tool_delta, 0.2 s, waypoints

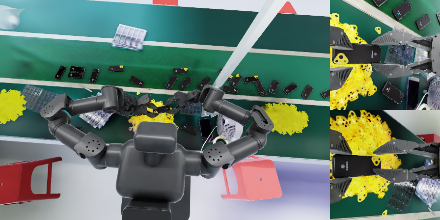R 30 1079 346, -66 74 -12, -18 0 98, 46. L -45 1068 322, 59 80 11, 18 -1 -98, 34. Camera 1178, 1 96 30, 100 -1 0

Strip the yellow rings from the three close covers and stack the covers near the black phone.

R500500500500500500454 L498501502500499500494
